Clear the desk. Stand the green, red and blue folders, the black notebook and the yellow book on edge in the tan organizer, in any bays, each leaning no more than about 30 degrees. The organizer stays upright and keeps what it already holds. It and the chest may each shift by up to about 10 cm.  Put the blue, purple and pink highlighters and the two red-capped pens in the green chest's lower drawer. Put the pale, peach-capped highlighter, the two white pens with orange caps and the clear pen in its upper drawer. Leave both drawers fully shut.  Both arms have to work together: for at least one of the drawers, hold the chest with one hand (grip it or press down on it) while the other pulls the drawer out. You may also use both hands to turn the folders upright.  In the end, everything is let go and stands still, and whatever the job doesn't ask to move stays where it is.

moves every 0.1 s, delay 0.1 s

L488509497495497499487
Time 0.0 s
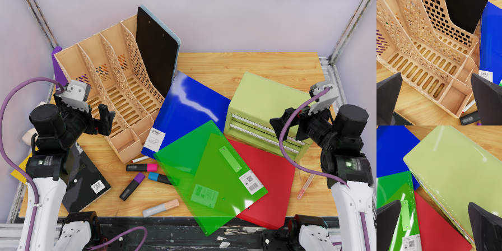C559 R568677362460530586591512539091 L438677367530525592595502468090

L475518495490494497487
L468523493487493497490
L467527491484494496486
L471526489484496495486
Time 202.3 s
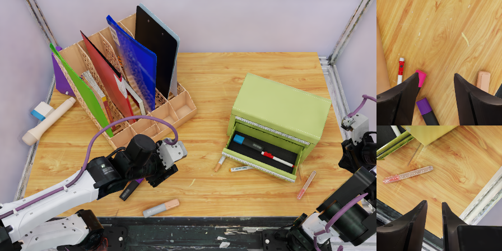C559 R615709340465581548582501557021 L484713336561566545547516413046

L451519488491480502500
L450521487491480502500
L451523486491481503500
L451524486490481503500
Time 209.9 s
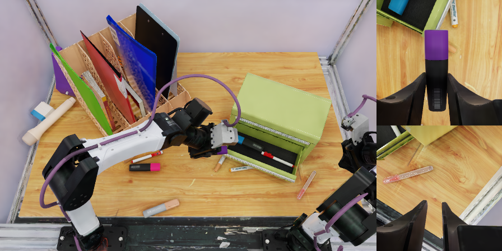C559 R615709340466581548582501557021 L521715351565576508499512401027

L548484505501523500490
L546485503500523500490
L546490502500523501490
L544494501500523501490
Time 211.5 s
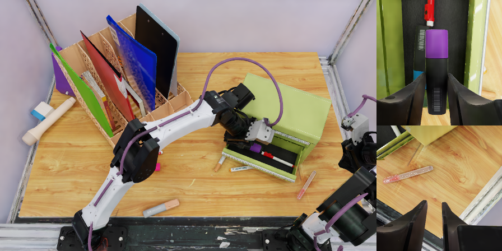C559 R615709340466581548582501557021 L548723360561578485460514409027

L506523497
L505522497
L506518498
L506511499
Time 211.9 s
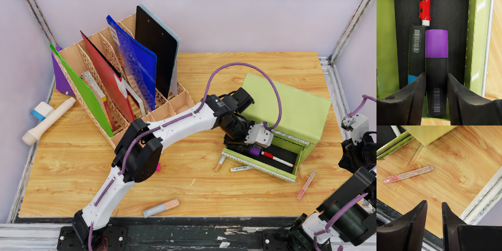C559 R615709340466581548582501557021 L548727360561578483459512409027

L507507499
L507505499
L507504499
L507504499
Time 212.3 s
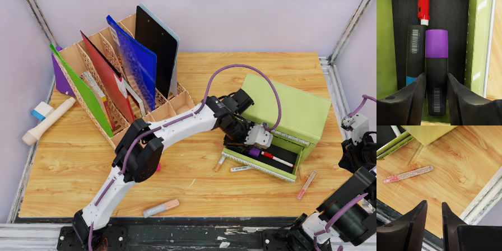C559 R615709340466581548582501557021 L548729360560578483459512409027

L507504499
L506503499
L505500500
L504497500
L503496499
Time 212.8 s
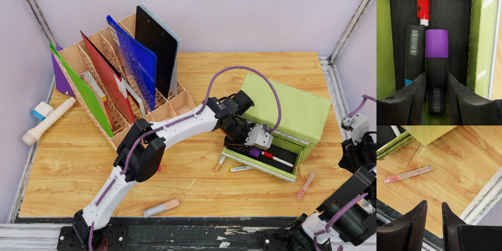C559 R615709340466581548582501557022 L548731360560578483459512410027

L502496499
L502497499
L501497499
L501497499
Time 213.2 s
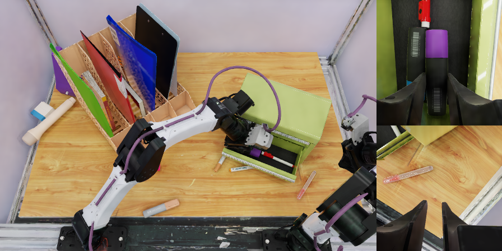C559 R615709340466581548582501557022 L549731360561577483459513410027

L500497500
L500498500
L500498500
L500498500
L500498500
L500498500
L500498500
L500498500
L500498500
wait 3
L500498500500500500514
L500498500500500500513
L500498500500500500513
L498500498
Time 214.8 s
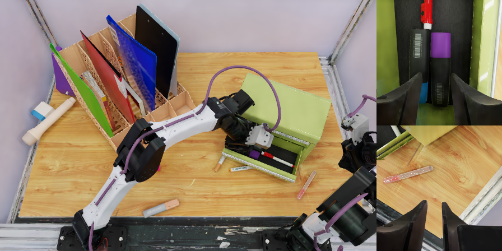C559 R615709340466581548582501557022 L550730361562577483458514410038

L498501498
L498501498
L498501498
L498501498
L498501498
L497481496
L495461493
L491446491
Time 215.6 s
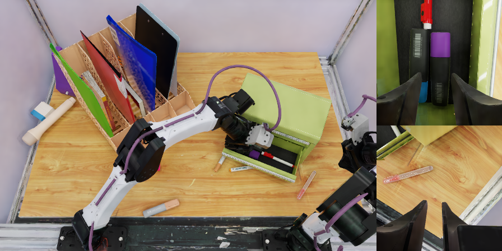C559 R615709340466581548582501557022 L549729360561577483458513410039

L489438491501498500500
L474450491503495502500
L462464492505492504500
L461480495505491505500
